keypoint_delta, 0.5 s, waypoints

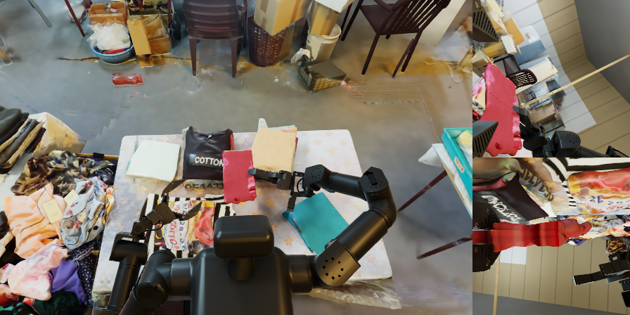R 70 1103 582, -97 6 24, -7 -100 -4, 15. L -150 1021 471, 75 -4 66, 60 44 -66, 99. Camera 1276, 1 86 52, 100 -1 0

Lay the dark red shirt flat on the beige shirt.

R447437534493477420497506422 L498501518487527509538465460
